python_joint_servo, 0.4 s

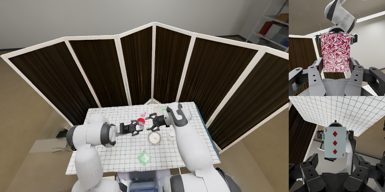R joints -18 -19 18 -146 74 101 -9, 407 -32 351, 0 90 -43, -95 -13 -28, 70. L joints -2 25 7 -139 -94 62 134, 420 20 289, 0 -91 42, -95 -12 -28, 51. Camera -40 -45 1158, 68 3 -73, 2 -100 -3
right.servo_j([-0.314, -0.329, 0.307, -2.541, 1.289, 1.766, -0.156])
right.gripper.move(0.070)
left.servo_j([-0.039, 0.431, 0.125, -2.422, -1.640, 1.082, 2.342])
left.gripper.move(0.051)

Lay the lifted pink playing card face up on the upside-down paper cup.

right.servo_j([-0.286, -0.304, 0.337, -2.544, 1.330, 1.817, -0.169])
left.gripper.move(0.042)
